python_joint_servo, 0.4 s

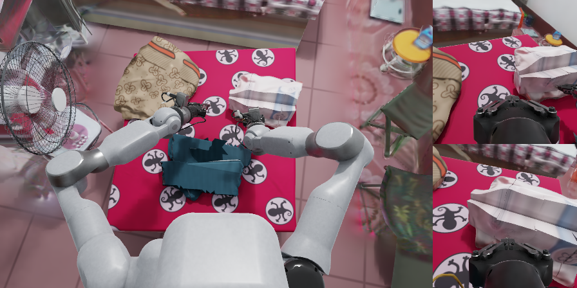R joints -148 -63 69 87 126 7 36, 638 -180 85, 67 -2 -74, 13 -98 15, 0. L joints -5 -55 59 -81 -95 22 -15, 651 11 144, 56 -49 -67, -48 -85 21, 0. Camera 79 -30 1277, 33 1 -94, 1 -100 0
right.servo_j([-2.589, -1.092, 1.198, 1.515, 2.207, 0.123, 0.634])
right.gripper.move(0.000)
left.servo_j([-0.087, -0.960, 1.037, -1.417, -1.665, 0.380, -0.264])
left.gripper.move(0.000)

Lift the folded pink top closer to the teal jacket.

right.servo_j([-2.587, -1.087, 1.194, 1.534, 2.202, 0.138, 0.650])
